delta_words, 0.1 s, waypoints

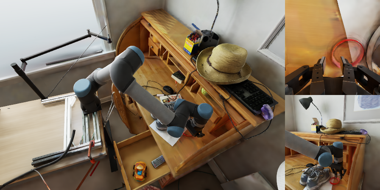R 343 902 405, 6 100 3, -47 1 88, 32. Camera 1139, 0 78 63, 100 0 0

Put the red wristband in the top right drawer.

R right 1 down 39 tipaway 0 open 1
